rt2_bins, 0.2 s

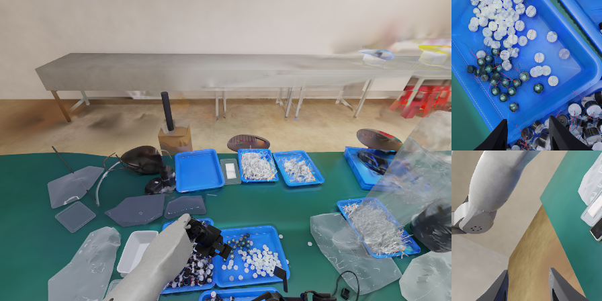R 316 -18 304, 0 100 1, 48 1 -88, 32. L 539 75 187, 8 -47 -88, -80 50 -34, 33. Base. Camera 155 60 991, 78 -1 -62, 0 -100 1

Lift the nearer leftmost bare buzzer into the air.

0 127 128 128 128 128 128 162 135 127 103 160 133 119 162 128 128 128
